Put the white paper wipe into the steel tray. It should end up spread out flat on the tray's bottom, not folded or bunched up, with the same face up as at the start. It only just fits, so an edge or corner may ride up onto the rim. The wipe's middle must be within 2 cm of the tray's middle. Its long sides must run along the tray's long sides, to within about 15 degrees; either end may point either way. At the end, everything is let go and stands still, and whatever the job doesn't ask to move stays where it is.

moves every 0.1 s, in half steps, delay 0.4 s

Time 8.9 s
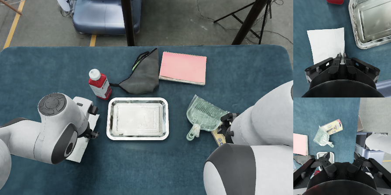C567 R554642273498600496502496400085e557555157 L444703296500600498595500468009e430554223

L573408561502554494491
L587426565502554494491
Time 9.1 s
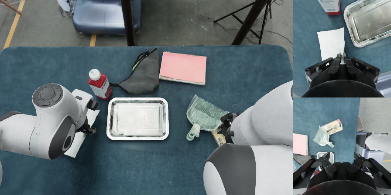C567 R554642273498600496502496400085e557555157 L445693298499600498591500458009e432551216

L593436567500554494491
L576456553500540494491
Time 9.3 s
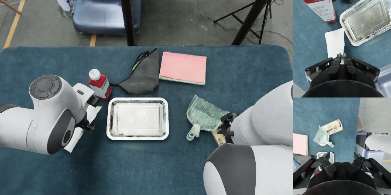C567 R554642273498600496502496400085e557555157 L446686301498600499585501447009e433550211

L577470557500540494491
L579478561500544494491
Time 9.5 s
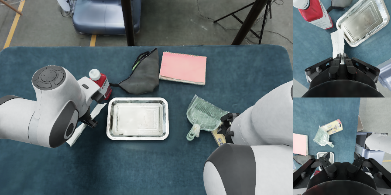C567 R554642273498600496502496400085e557555157 L450680305498600500577502436009e434550210

L562482555500538496491
L571482561500540496491
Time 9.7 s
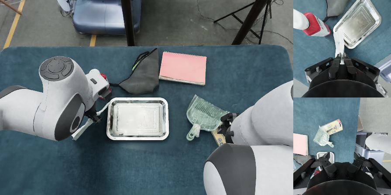C567 R554642273498600496502496400085e557555157 L456676308498600500569502428009e435550211

L577480565500544498491
L567480557500538498491
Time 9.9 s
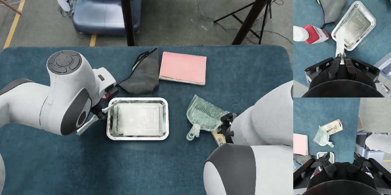C567 R554642273498600496502496400085e557555157 L461675310499600500563501422009e435551213

L575480561500540498491
L579478565500546498491
